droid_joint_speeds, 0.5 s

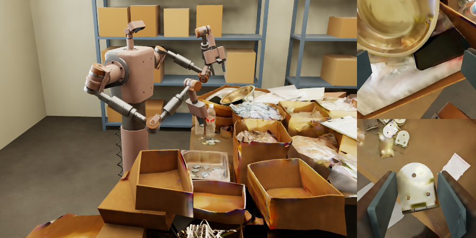R joints 153 -93 -133 -81 46 103 2, 463 5 181, 22 33 -92, 82 -57 -1, 34. L joints -152 -76 113 -120 -55 149 -14, 458 391 420, 28 2 -96, -67 -72 -21, 78. Camera 944 -1737 868, -32 88 -34, 94 34 0

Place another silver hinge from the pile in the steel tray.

[-0.10, 0.80, 0.17, 0.05, 0.20, 0.24, -0.44, 1.00, 0.00, 0.00, 0.00, 0.00, 0.00, 0.00, 0.00, 0.00]
